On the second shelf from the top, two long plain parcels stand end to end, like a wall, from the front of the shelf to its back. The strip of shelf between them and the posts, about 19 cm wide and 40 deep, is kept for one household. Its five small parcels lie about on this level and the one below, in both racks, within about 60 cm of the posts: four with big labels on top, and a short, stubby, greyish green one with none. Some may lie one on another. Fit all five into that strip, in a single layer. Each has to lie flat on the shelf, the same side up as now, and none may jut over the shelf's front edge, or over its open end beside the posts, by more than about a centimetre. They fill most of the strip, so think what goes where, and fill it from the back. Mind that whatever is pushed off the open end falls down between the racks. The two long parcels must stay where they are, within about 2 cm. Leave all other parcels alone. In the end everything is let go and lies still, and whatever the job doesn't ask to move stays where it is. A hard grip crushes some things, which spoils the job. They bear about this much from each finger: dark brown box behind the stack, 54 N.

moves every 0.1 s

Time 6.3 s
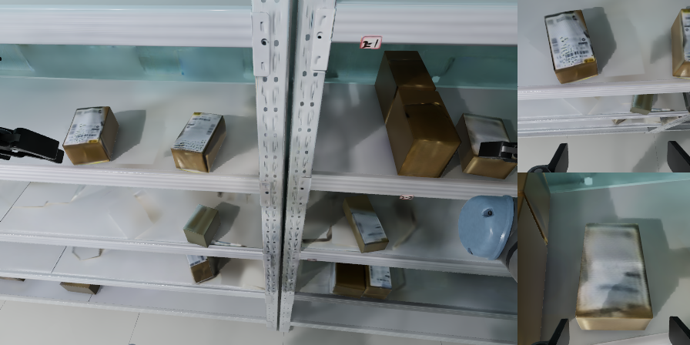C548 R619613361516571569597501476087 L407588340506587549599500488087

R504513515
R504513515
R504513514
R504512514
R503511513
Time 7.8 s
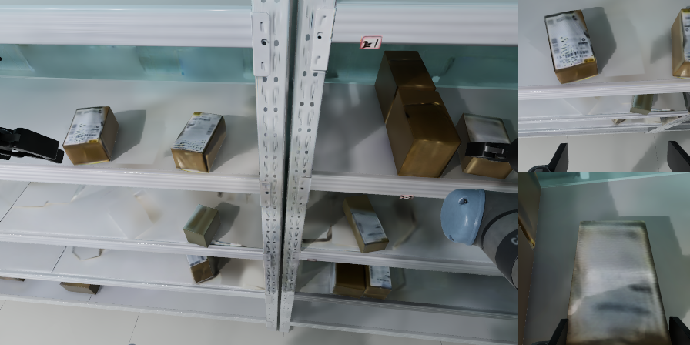C548 R621622369517571568597501475087 L407588340506587549599500488087

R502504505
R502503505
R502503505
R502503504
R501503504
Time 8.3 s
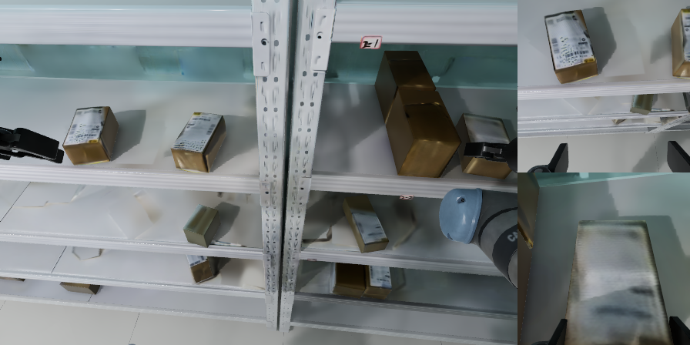C548 R622623371517571568597501475087 L407588340506587549599500488087

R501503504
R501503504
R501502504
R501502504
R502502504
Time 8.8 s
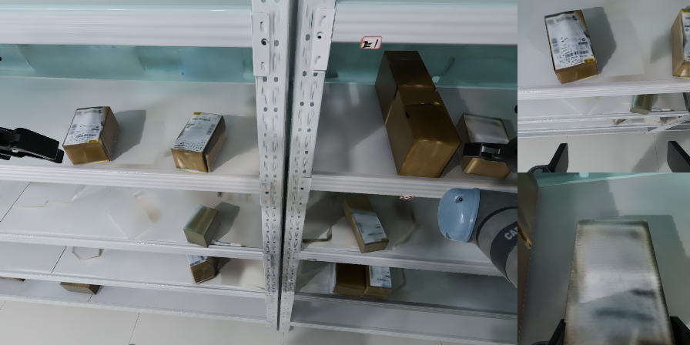C548 R622624371517571568597501475087 L407588340506587549599500488087

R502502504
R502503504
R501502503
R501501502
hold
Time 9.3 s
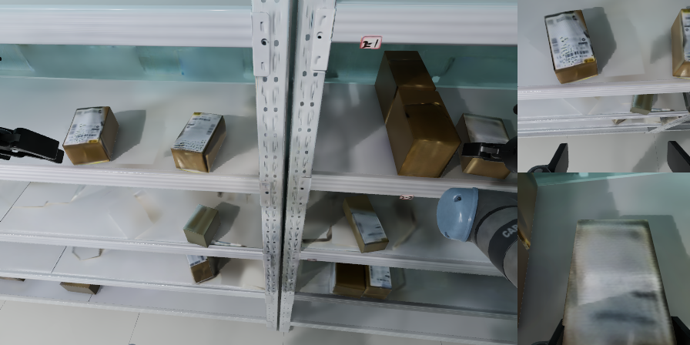C548 R622625372517571568597501475087 L407588340506587549599500488087

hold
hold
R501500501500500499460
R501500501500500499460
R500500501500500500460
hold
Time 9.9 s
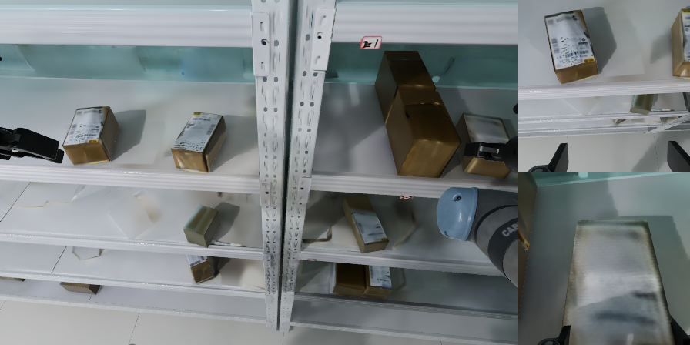C548 R622625373517571569597500475076 L407588340506587549599500488087

R499500500500500500460
R499501499500500500460
R499501499500500500460
R499501499500500500460
hold
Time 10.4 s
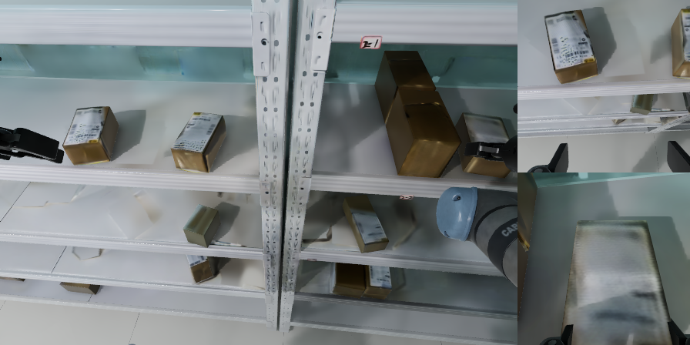C548 R622625373518570569597500475074 L407588340506587549599500488087

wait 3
R499496497
R499490495
R498485492
R498480491
R498477491
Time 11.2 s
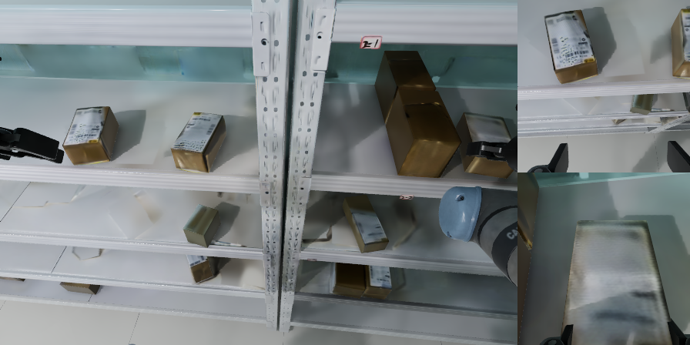C548 R622622371517571568597500475074 L407588340506587549599500488087

R498481494
R499486496
R500491498
R500494499
R500496500
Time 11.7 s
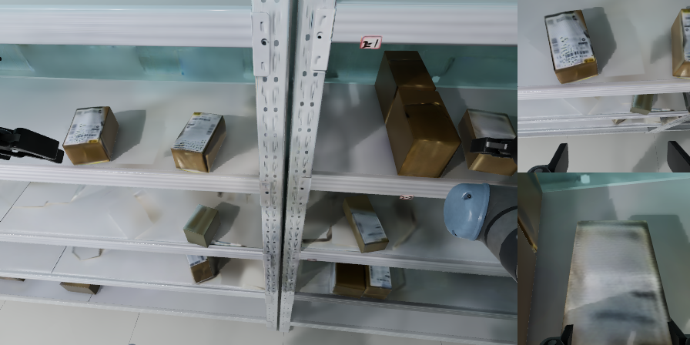C548 R621619370517571568597500475074 L407588340506587549599500488087

R500497500
R500498500
hold
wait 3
R497498495
R487491481499501500490
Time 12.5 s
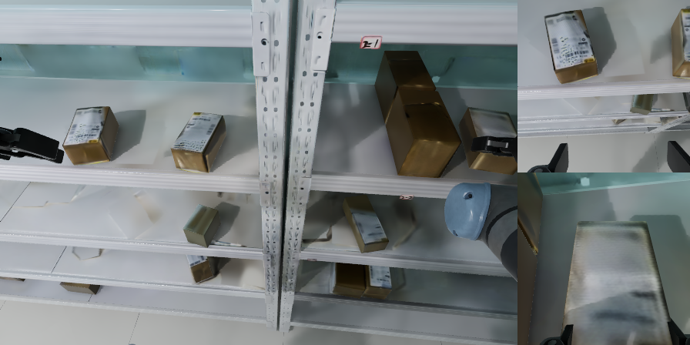C548 R621618369517570569597500475074 L407588340506587549599500488087

R474484460498502501490
R461479436497503501490
R454478414497504501490
R454483398498505501490
R459492392499505500490
